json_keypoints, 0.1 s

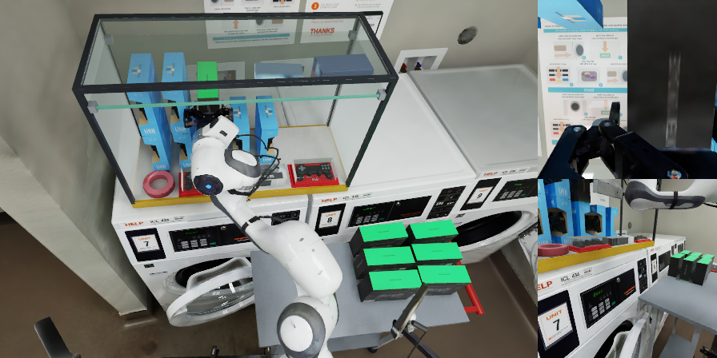R 795 84 315, 99 6 -15, -6 100 0, 77. Camera 4 -12 1028, 58 -8 -81, -5 -100 7
{"arm": {"points": [676.1, 76.6, 332.3, 797.6, 35.5, 314.8, 791.6, 132.3, 314.6]}}

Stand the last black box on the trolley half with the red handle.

{"arm": {"points": [676.5, 75.1, 330.6, 797.1, 55.2, 313.7, 793.0, 111.9, 313.9]}}
